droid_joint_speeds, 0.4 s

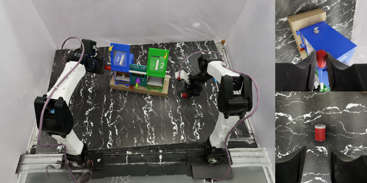R joints -1 109 76 -56 -30 -86, 346 -253 57, 1 50 -87, 100 -6 -2, 43. L joints -11 97 86 -46 -4 -89, 424 197 200, 55 -4 -83, 81 -19 55, 18. Camera -184 18 967, 51 1 -86, -2 -100 -3

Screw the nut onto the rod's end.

[0.04, 0.06, -0.08, 0.16, -0.01, 0.05, 0.52, 0.00, 0.00, 0.00, 0.00, 0.00, 0.00, 0.94]
